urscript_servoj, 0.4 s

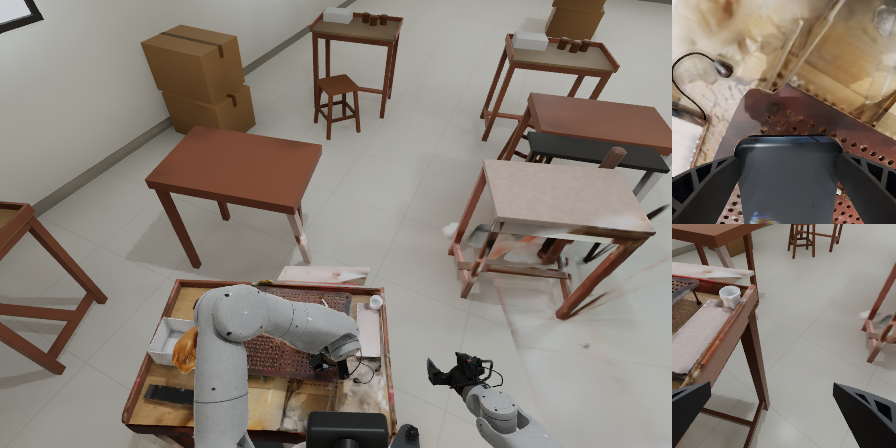R joints -6 21 -30 -133 73 8 -12, 359 -304 157, 78 23 -58, 26 -96 -3, 89. L joints 149 83 -133 -108 -28 16 -46, 354 40 120, 13 10 -99, -44 90 3, 74. Camera -64 22 1205, 68 2 -74, 4 -100 2
servoj([-0.1119, 0.3697, -0.5284, -2.3248, 1.2742, 0.1396, -0.2012]) # right
rq_move(2) # right
servoj([2.5998, 1.4536, -2.3188, -1.8894, -0.4810, 0.2777, -0.8099]) # left
rq_move(44) # left

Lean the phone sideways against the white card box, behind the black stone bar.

servoj([2.5836, 1.3893, -2.3034, -1.9605, -0.5129, 0.3492, -0.7983]) # left
rq_move(161) # left
